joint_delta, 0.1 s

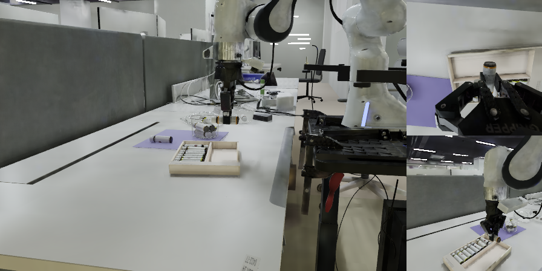R joints 22 11 6 -144 -4 156 29, 411 216 119, 1 -2 -100, -3 100 -2, 23. Camera 228 1377 306, 21 -96 -20, -98 -21 0

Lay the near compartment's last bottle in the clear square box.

R463473489464537512465477
